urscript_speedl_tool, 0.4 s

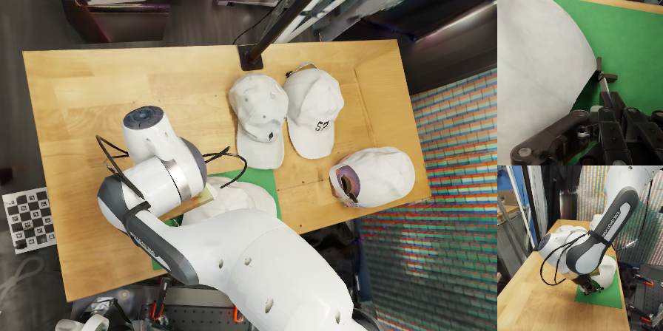R 138 858 -12, 28 82 -49, -91 7 -41, 3. Camera 886, 37 92 13, 93 -38 0

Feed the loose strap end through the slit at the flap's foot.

speedl(in_tool([0.004, 0.000, 0.003, 0.01, 0.01, 0.01]), a=5)
rq_move(255)
